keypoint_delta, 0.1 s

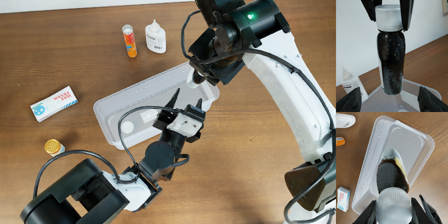R 74 646 355, -19 96 22, 73 29 -62, 31. L 40 712 315, 35 -2 94, 90 27 -33, 55. Camera 894, -1 93 37, 100 1 0

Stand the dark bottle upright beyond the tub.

R500501500508503490488495507 L501500506501502500493500502
